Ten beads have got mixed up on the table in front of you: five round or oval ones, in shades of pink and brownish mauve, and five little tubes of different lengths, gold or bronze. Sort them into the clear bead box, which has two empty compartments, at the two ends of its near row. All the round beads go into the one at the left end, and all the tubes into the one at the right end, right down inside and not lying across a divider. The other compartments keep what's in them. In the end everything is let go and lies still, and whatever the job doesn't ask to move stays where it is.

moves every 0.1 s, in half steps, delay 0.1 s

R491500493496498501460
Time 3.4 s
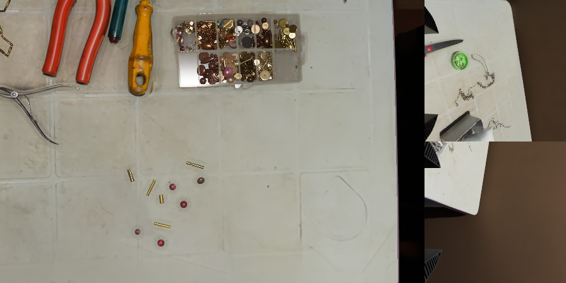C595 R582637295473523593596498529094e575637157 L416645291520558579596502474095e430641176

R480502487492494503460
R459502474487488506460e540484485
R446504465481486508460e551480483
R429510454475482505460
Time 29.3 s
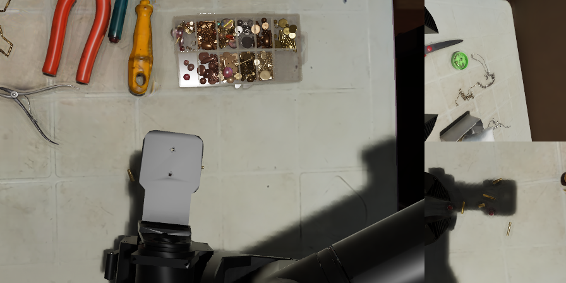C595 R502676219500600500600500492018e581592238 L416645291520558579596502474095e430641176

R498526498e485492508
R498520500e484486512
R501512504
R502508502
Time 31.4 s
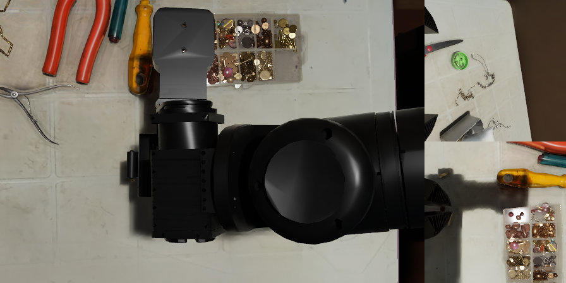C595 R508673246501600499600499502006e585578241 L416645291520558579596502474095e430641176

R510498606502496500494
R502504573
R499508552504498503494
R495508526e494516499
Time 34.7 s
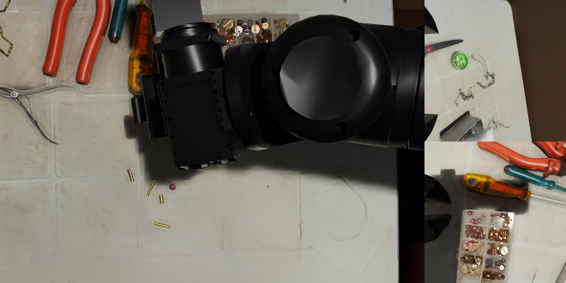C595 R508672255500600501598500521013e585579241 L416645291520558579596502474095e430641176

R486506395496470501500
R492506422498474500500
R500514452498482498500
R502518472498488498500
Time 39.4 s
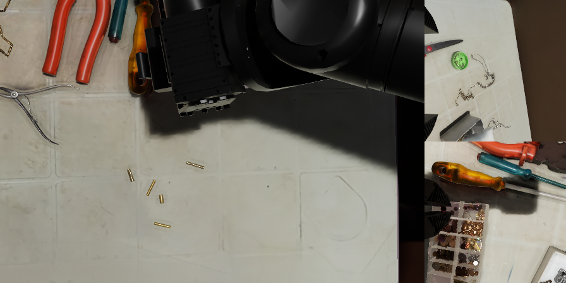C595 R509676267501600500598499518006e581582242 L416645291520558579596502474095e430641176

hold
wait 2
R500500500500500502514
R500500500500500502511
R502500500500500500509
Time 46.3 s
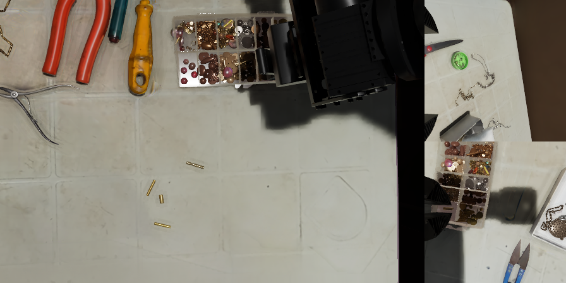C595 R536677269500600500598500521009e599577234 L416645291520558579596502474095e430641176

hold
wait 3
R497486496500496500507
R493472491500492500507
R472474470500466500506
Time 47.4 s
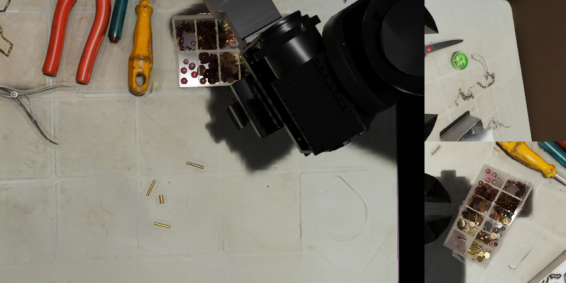C595 R526673258500600500581500558016e593575238 L416645291520558579596502474095e430641176

R432498422500426500500e440518524
R444500438500438500500e447522519
R455506447498450500500
R475508472500468500500
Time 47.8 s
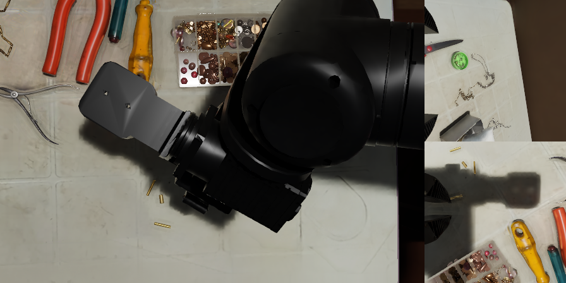C595 R514673244500600500545500589016e582577242 L416645291520558579596502474095e430641176

R488510484500480500500
R499506496500492500500
R499502496
hold
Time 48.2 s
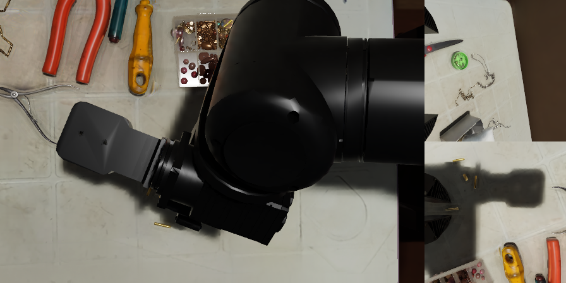C595 R512674241500600500534500594016e578579243 L416645291520558579596502474095e430641176

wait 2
R502512500
R502526500
R502530498
R503526496
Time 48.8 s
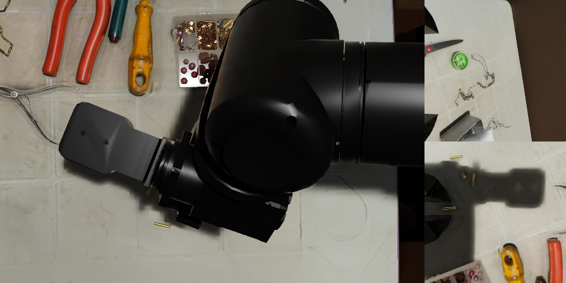C595 R512677241499600500534500594016e578580243 L416645291520558579596502474095e430641176

R503520496
R502516498
R502512498
R503508496
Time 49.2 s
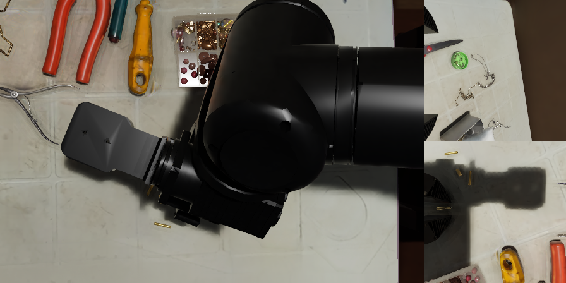C595 R512680241499600500534500594016e578583242 L416645291520558579596502474095e430641176

R504506497500500498484
R504506497500500498484
R504506497498500498490
R503504496
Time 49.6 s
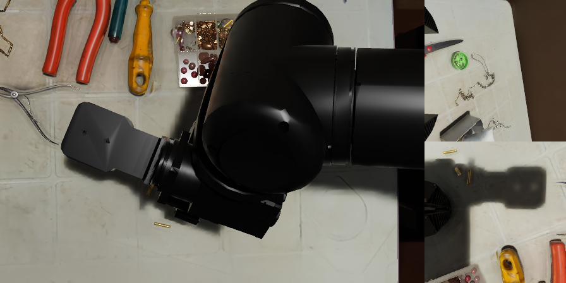C595 R512681242499600501534500594002e578583242 L416645291520558579596502474095e430641176

R503504496
R504504497
R504504497
R504504497
R504504497
R504504497
R506490499500502500499
R508474501500506500499
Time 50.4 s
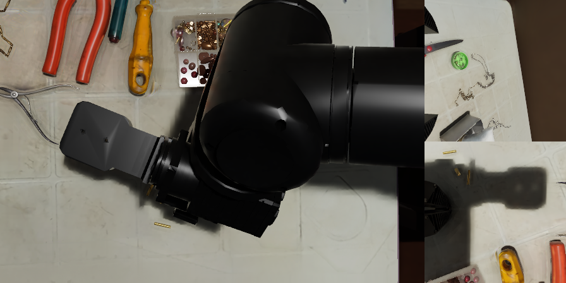C595 R512680241500600500535500594002e578582242 L416645291520558579596502474095e430641176

R523458523500532498499
R537452543502554498499
R559472569502566498499
R569490576500570500499
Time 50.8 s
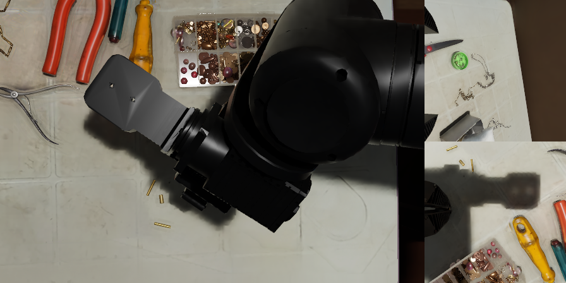C595 R517673246500600499559501581002e585578241 L416645291520558579596502474095e430641176

R576498581500572498499
R576500579502572498499
R567506570502566498499e544514470
R559514556500560498499
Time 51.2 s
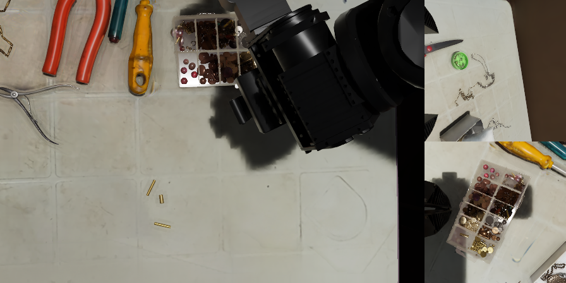C595 R531672262500600500591500541002e597577235 L416645291520558579596502474095e430641176

R531516538500546500499
R521518527500536500499
R507514511500524502499
R505510507500518500499
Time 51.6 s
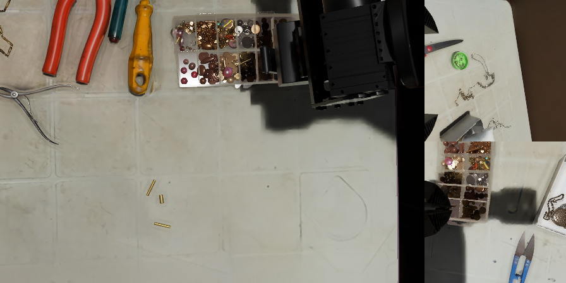C595 R538676269500600500599500511002e601580231 L416645291520558579596502474095e430641176

R500502502500508500499
hold
R497496504
R497496504
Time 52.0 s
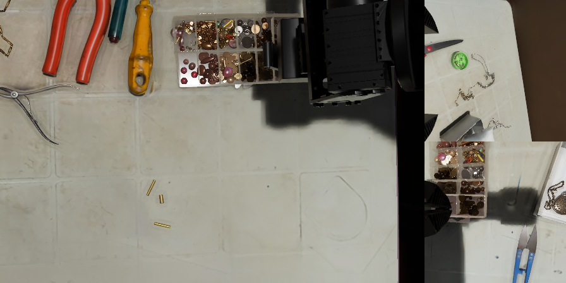C595 R538678269500600499600500506002e602581231 L416645291520558579596502474095e430641176

R499496504
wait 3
R500498500500500500514
R500500500500500500508
R500500500500500500505
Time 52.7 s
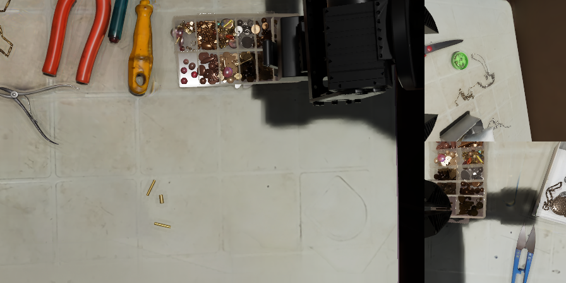C595 R538677269500600500600500506006e602581231 L416645291520558579596502474095e430641176

hold
hold
hold
R495484493500496500508
R489470488500494500508
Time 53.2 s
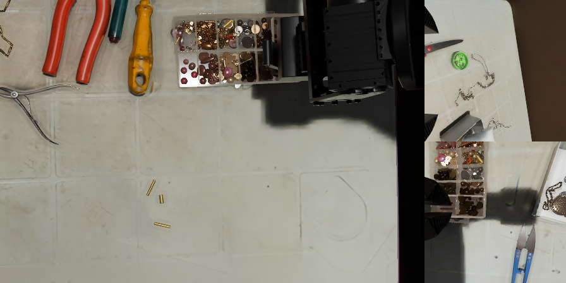C595 R538677269500600499600500506009e602581231 L416645291520558579596502474095e430641176

R467472463502472500506
R448484437502450500500
R431494412500438500500
R426502403498434500500
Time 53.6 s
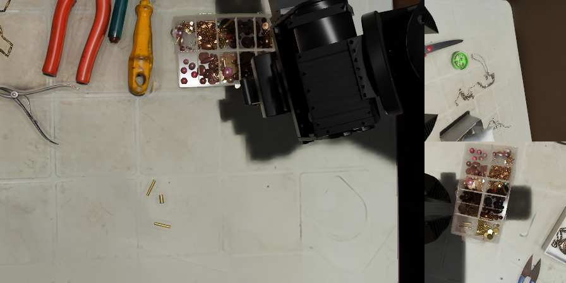C595 R530672260500600501595500530016e600580233 L416645291520558579596502474095e430641176

R425504397498432500500
R427504399498432500500e440526526
R427504397498432500500e430530527
R421502399500434502500
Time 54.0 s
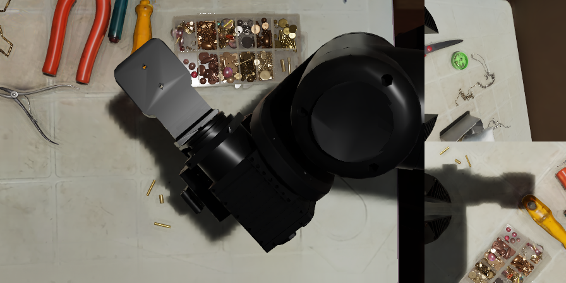C595 R516672240501600500570500571016e589582238 L416645291520558579596502474095e430641176

R436502421500444502500
R454508435500456500500
R479514463500472498500
R493516479498480498500
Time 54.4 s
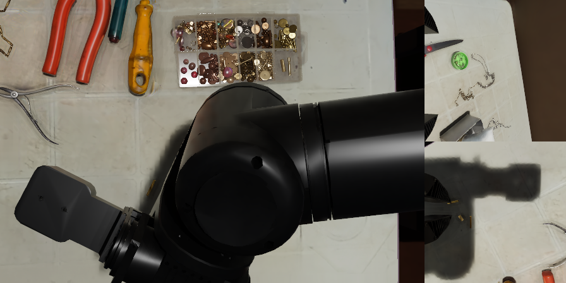C595 R503672226499600500540500592016e575585242 L416645291520558579596502474095e430641176

R501514494498492498500
R503508494
R504506497
R503504496
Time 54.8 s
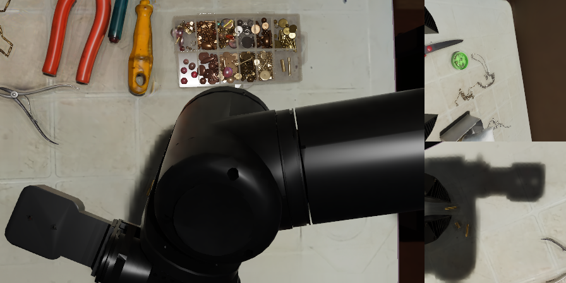C595 R502674225500600500535500594016e572586243 L416645291520558579596502474095e430641176

R503504494
R503504496
R503504496
hold
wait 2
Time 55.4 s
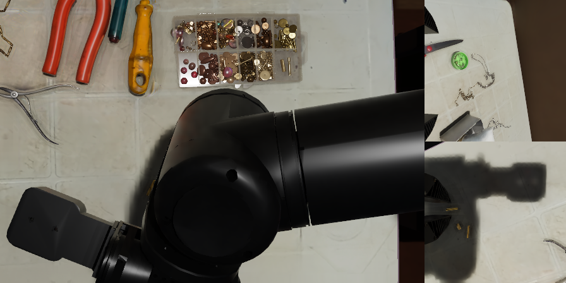C595 R503674224500600500535500594016e572587243 L416645291520558579596502474095e430641176

hold
R500512500
R500526500
R502528498
R502524498
R502518500
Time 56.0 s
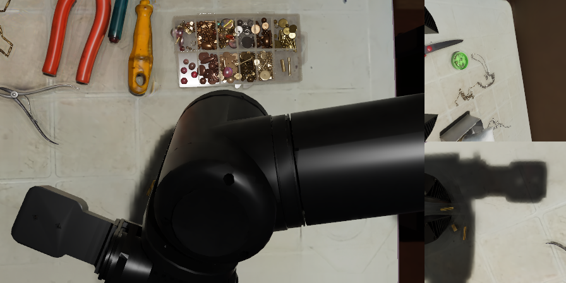C595 R503678224500600500535500594016e572589242 L416645291520558579596502474095e430641176

R502514498
R500508498
R500504498
R500502500500498500484
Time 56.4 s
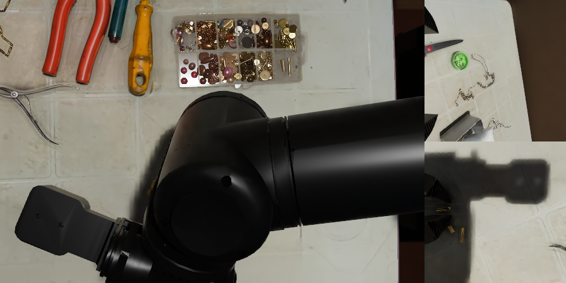C595 R503681224500600500535500594016e572591242 L416645291520558579596502474095e430641176

R500502502500498500484e503512494
R501502504502500500490e503512494
R501502506
R503502506
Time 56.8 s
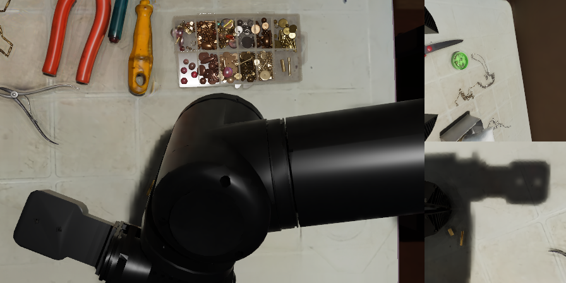C595 R502681223500600499533501594002e572592241 L416645291520558579596502474095e430641176

R503502506
R501502506
R501502506
R503502506
R503502506
R505484509502504498499
R507468511502506498499
R522454533500524500499
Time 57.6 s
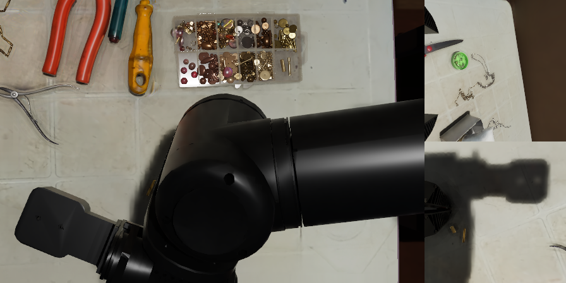C595 R503679224501600500535500594002e574591241 L416645291520558579596502474095e430641176

R537450557502544502499
R553464586504556503499
R562482593502558502499
R569492602502560500499
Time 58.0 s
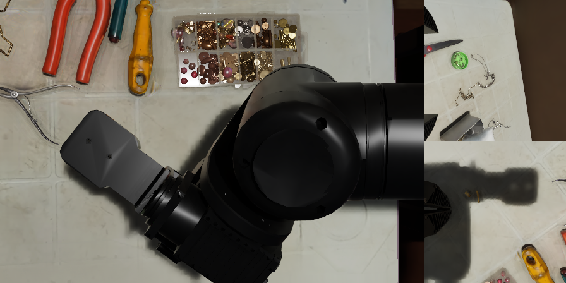C595 R512673235500600499562500578002e586585239 L416645291520558579596502474095e430641176

R569492602502560500499
R569492602502562500499
R569492604502562500499
R562498591504556501499
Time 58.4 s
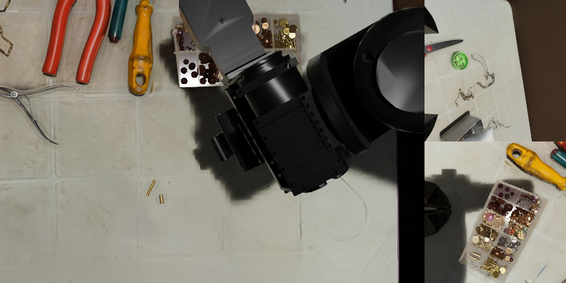C595 R527672255501600499590499544002e598583233 L416645291520558579596502474095e430641176

R554502580504552503499
R534512551502540502499
R522518535500528500499
R508514515500518502499
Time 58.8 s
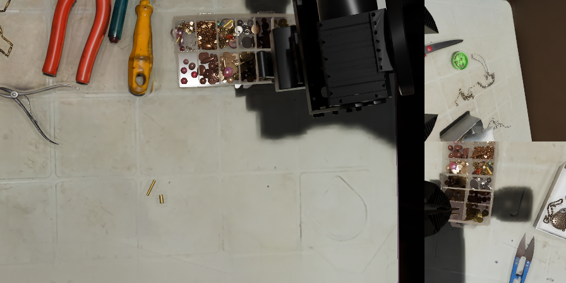C595 R537675268501600501599499513002e602583230 L416645291520558579596502474095e430641176

R501508510502514502499e503516492
R497502504500508502499
R497498504
R499494506
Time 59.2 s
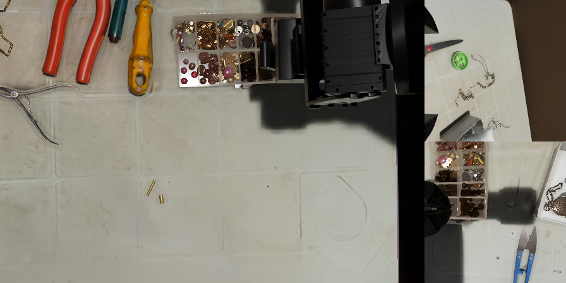C595 R538677269501600500600499505002e602585229 L416645291520558579596502474095e430641176

R497494504
R497494504
R500496502
hold
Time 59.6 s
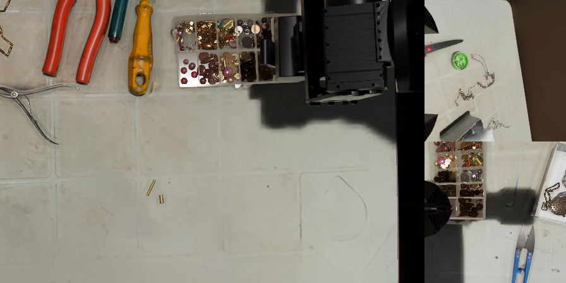C595 R537677270500600500600500505002e602585229 L416645291520558579596502474095e430641176

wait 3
R500500500500500500514
R500500500500500500509
R500500500500500500506
hold
